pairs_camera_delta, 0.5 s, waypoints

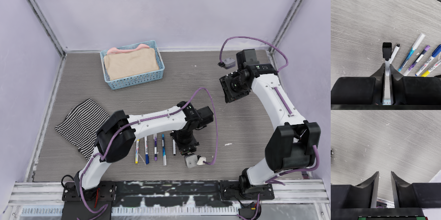R 262 -48 918, -16 12 98, 90 -38 20, 29. L 62 138 943, 3 64 77, -94 28 -20, 8. Camera 949, -2 -49 -87

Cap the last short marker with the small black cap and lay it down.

R: position x=-1 y=+2 z=+0 rotation rx=-0.5 ry=-0.2 rz=+0.2 grip=+1 | L: position x=+11 y=-5 z=+8 rotation rx=+11.2 ry=+9.9 rz=+15.6 grip=-8
